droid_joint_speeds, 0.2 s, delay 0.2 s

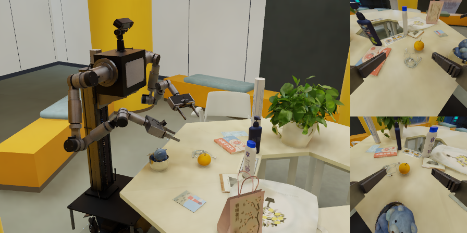R joints 102 -70 -94 -117 44 69 -17, 507 -197 205, 71 50 -50, 58 -82 0, 92. L joints -77 -86 146 -140 24 70 -11, 483 129 203, 71 -50 -50, -57 -82 0, 92. Torso joints 623. Base. Camera 1088 -1646 887, -35 87 -34, 93 37 0

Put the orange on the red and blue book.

[0.00, 0.00, 0.00, 0.00, 0.00, 0.00, 0.00, 0.00, 0.00, 0.00, 0.00, 0.00, 0.00, 0.00, 0.00, 0.00, 0.000, 0.050, -0.001, 0.00]
